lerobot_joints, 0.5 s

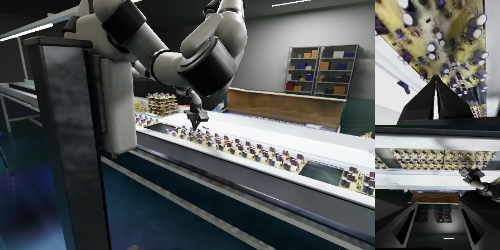R joints 47 77 108 -142 22 -68 -91, 274 -245 313, 54 1 -84, -2 100 0, 89. L joints -51 19 -78 -93 -32 40 -73, 425 -9 24, 6 9 -99, -87 49 -1, 3. Camera -376 -634 334, 74 62 -28, 64 -77 0
{"right_j1.pos": 46.6, "right_j2.pos": 77.4, "right_j3.pos": 107.8, "right_j4.pos": -142.4, "right_j5.pos": 21.7, "right_j6.pos": -67.7, "right_j7.pos": -91.5, "right_grip.pos": 99, "left_j1.pos": -51.3, "left_j2.pos": 18.6, "left_j3.pos": -78.0, "left_j4.pos": -92.5, "left_j5.pos": -32.2, "left_j6.pos": 40.4, "left_j7.pos": -72.7, "left_grip.pos": 3}

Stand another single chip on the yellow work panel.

{"right_j1.pos": 46.6, "right_j2.pos": 77.4, "right_j3.pos": 107.8, "right_j4.pos": -142.4, "right_j5.pos": 21.7, "right_j6.pos": -67.7, "right_j7.pos": -91.5, "right_grip.pos": 99, "left_j1.pos": -50.9, "left_j2.pos": 17.8, "left_j3.pos": -78.5, "left_j4.pos": -91.6, "left_j5.pos": -32.9, "left_j6.pos": 40.1, "left_j7.pos": -72.1, "left_grip.pos": 0}
